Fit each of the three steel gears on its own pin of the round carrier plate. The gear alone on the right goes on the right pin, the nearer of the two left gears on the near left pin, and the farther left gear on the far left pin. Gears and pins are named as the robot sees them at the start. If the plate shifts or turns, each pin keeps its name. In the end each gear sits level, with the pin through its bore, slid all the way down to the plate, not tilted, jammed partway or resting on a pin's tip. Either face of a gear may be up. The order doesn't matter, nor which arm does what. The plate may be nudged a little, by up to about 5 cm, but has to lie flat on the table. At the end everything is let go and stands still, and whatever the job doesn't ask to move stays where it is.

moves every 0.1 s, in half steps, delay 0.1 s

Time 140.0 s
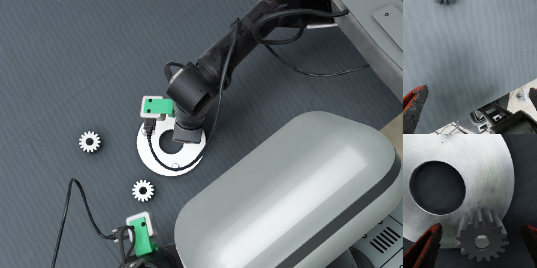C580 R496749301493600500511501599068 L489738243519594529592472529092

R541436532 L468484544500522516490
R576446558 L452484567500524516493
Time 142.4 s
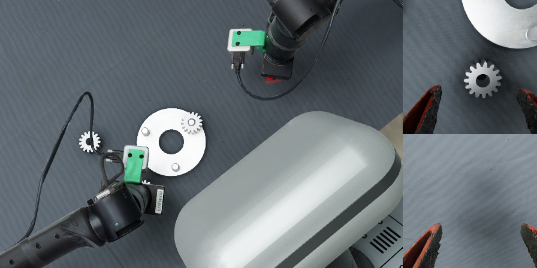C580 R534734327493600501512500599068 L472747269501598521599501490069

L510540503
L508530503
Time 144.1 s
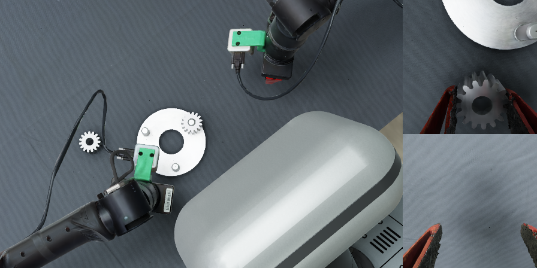C580 R535734327493600501512500599068 L476749269503598518599500487042

L563466537504524501490
L558486536504524498490
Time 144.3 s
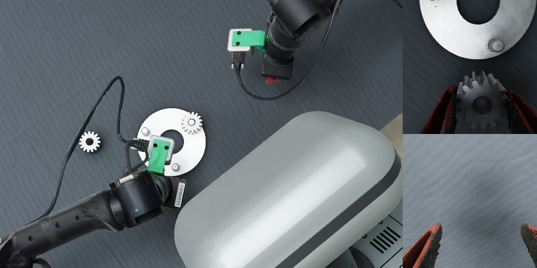C580 R535734327493600501512500599068 L484743272505598519597499477042

L532508530502520501490
L513520526500518503490
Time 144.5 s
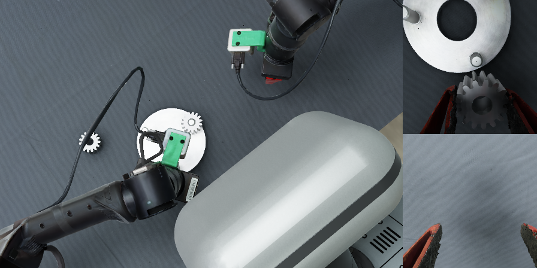C580 R535734327493600501512500599068 L488742275506598519595500470042

L505520519502508501490
L504514514
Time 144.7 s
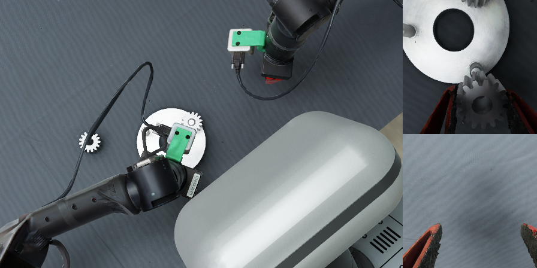C580 R535734327493600501512500599068 L489745278506598519594501465042

L502506507
L502500504
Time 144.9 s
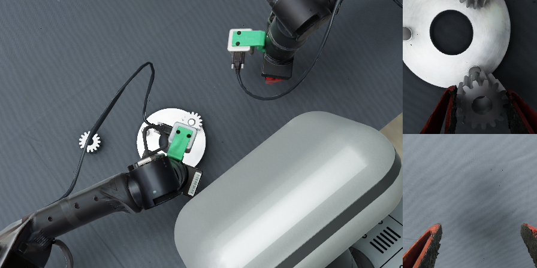C580 R535734327493600501512500599068 L489746278507598519594500465042

L500496503
L500496503
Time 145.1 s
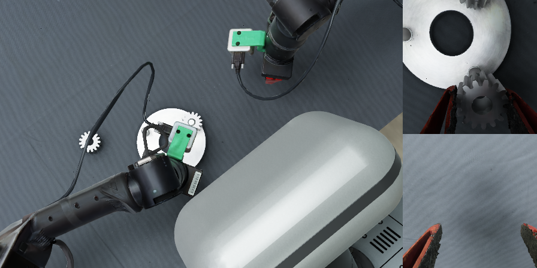C580 R535734327493600501512500599068 L489746279507598519594500465042

L500498503
L500498503
L500496503
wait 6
L501504506
L503506510
L503508510
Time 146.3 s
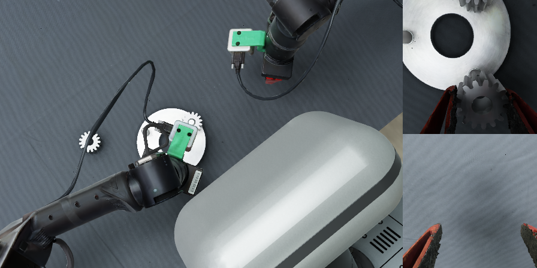C580 R535734327493600501512500599068 L490746279507598519593501465042

L504508508
L503508502
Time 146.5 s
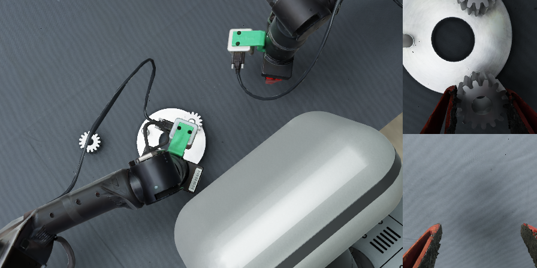C580 R535734327493600501512500599068 L490747280507598519593501464042

L503508500
L502508497
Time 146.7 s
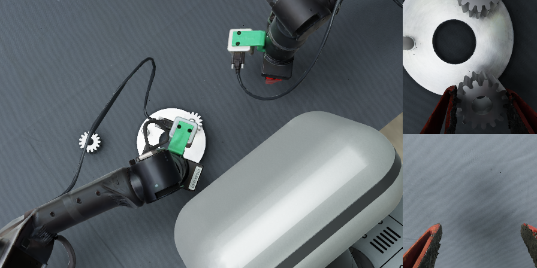C580 R535734327493600501512500599068 L490747281506598520593501464042

L501508498
L501508498
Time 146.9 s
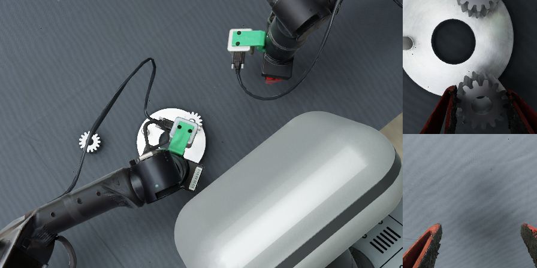C580 R535734327493600501512500599068 L490747281506598520593501464042

L501508498
L502508497
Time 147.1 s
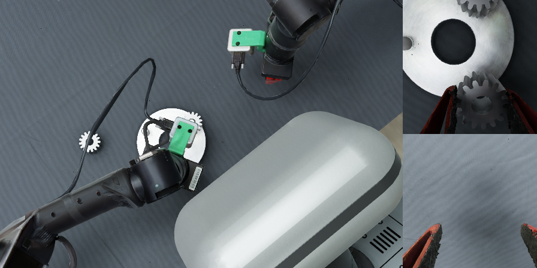C580 R535734327493600501512500599068 L490748281506598520593501464042

L502510497
L501512498
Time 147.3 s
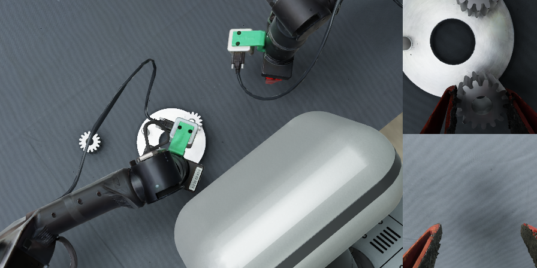C580 R535734327493600501512500599068 L490748281507598520593501464042

L501514498
L502512497
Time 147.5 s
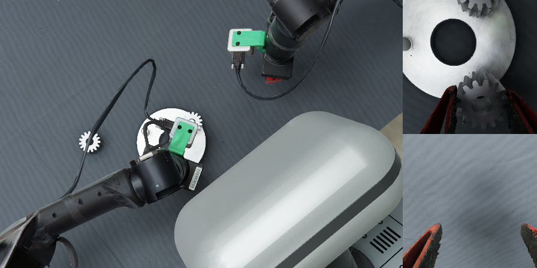C580 R535734327493600501512500599068 L490749281506598520593501464042

L502508497
L502506497
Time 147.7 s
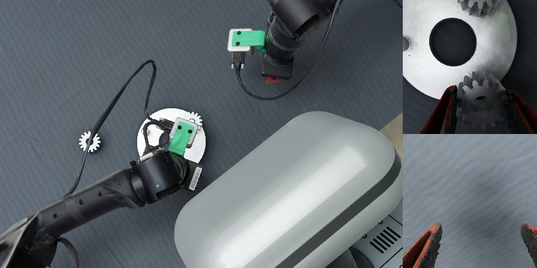C580 R535734327493600501512500599068 L490749281506598520593501464042

L501504498
L501504498
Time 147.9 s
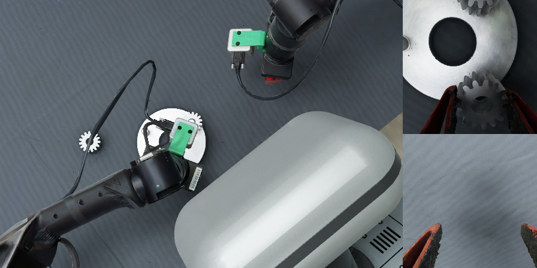C580 R535734327493600501512500599068 L490750281506598520593501465042

L501504498
L501510498
L501516498
L501520498
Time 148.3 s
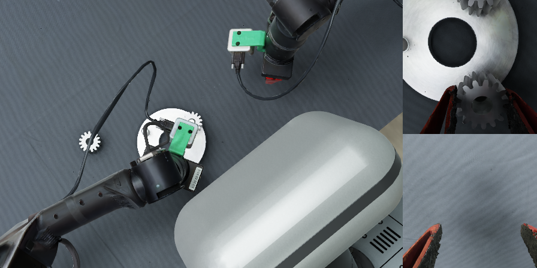C580 R535734327493600501512500599068 L490751281506598520593501464042

L500520497
L500516497
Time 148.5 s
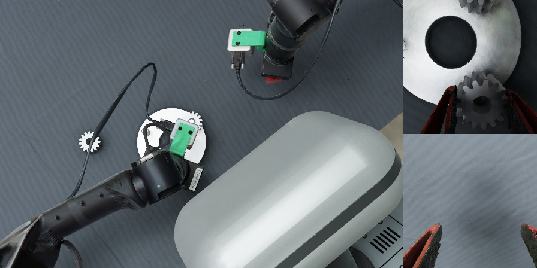C580 R535734327493600501512500599068 L490752281506598520593501464042

L498512499
L498508499498500499527
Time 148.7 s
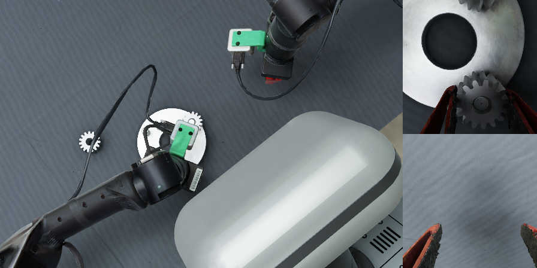C580 R535734327493600501512500599068 L490754281507598520593501464042

L498504499500500500527
L497502498500500500520
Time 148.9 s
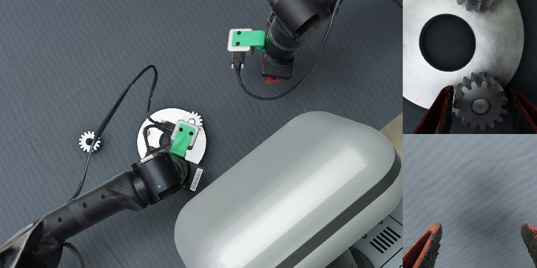C580 R535734327493600501512500599068 L490754281507598520593500464056

L497502498
L497502498
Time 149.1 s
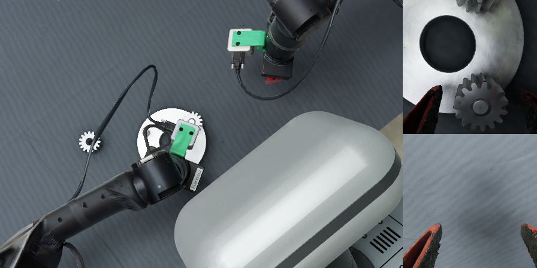C580 R535734327493600501512500599068 L490754281507598520593500464068

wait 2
L498490499
L498478499
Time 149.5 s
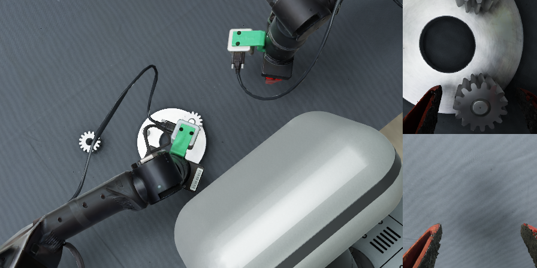C580 R535734327493600501512500599068 L491754281508598520593500464068

L494452501
L485434506
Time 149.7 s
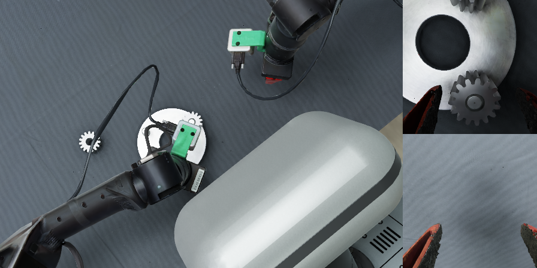C580 R535734327493600501512500599068 L491752280509598519593499463068

L441436517498504506500
L400446523494508508500
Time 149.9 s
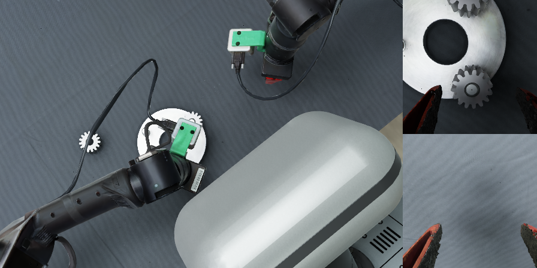C580 R535734327493600501512500599068 L491747280510598519593498463068

L364460533493506509500
L350470534493504509500
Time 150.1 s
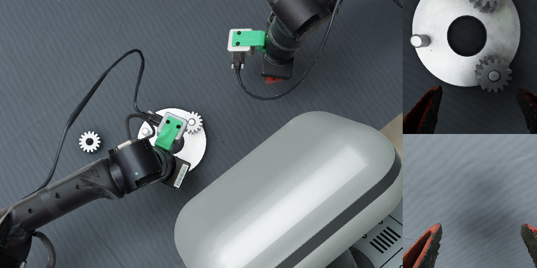C580 R535734327493600501512500599068 L481742282509599514590498457068

L358482531493500509500
L369488527493500509500
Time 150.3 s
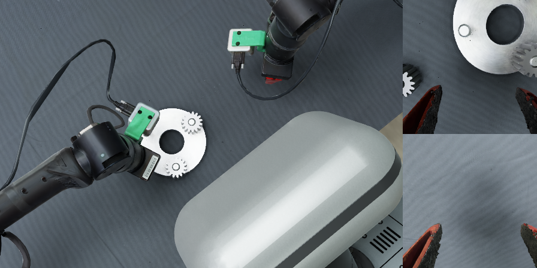C580 R535734327493600501512500599068 L471740284507599511589499454068

L393498522491504508500
L407504524491504508500
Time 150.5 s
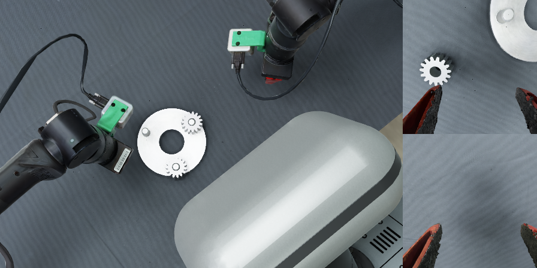C580 R535734327493600501512500599068 L457739287504600507588500452068

L448522520489504507500
L482534516491504505500
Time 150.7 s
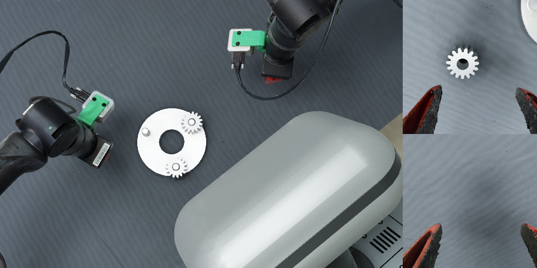C580 R535734327493600501512500599068 L448741289501600504587501450068

L507532513496506502500
L513528506
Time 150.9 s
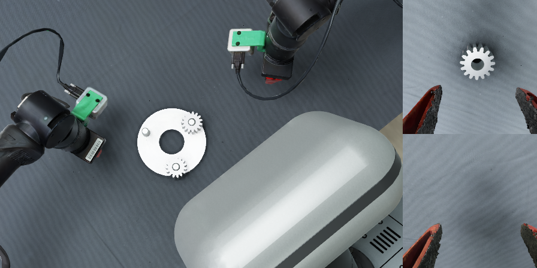C580 R535734327493600501512500599068 L446743291500600502586501449068

L506516502
L500506500
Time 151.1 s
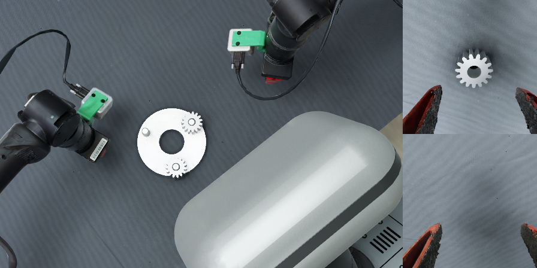C580 R535734327493600501512500599068 L447745291500600501586501448068

hold
hold
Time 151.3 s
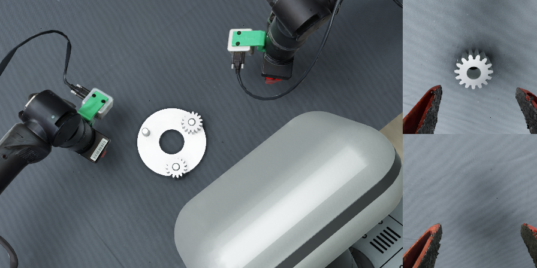C580 R535734327493600501512500599068 L447746291500600501586501448068

hold
L499510502499502502500
L499520504499506502500
L502532504498510499500
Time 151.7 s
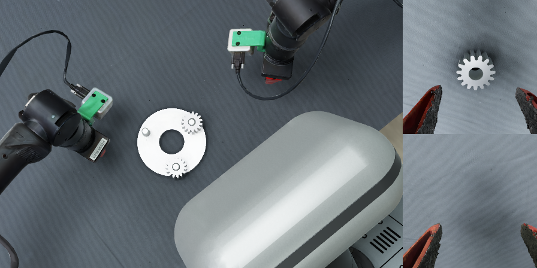C580 R535734327493600501512500599068 L447747291499600501585501447068

L503536505498510499500
L503534505500508500500
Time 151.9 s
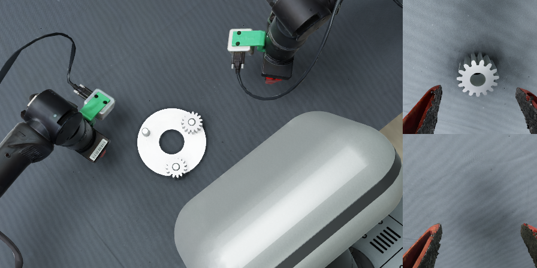C580 R535734327493600501512500599068 L446750292499600500583501444068

L506530505500508500500
L508526503
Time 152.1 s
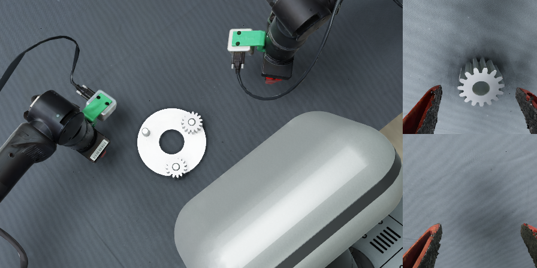C580 R535734327493600501512500599068 L446753292499600500581501441068

L506522505
L505514504
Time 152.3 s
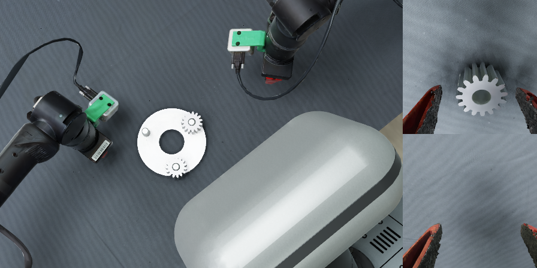C580 R535734327493600501512500599068 L447755293499600500580501440068

L505510504
L503506502501500498460
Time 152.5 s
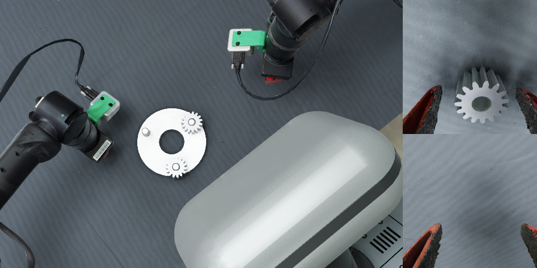C580 R535734327493600501512500599068 L447756293499600500580501440068

L502502501501500498460
L500502500500500500470
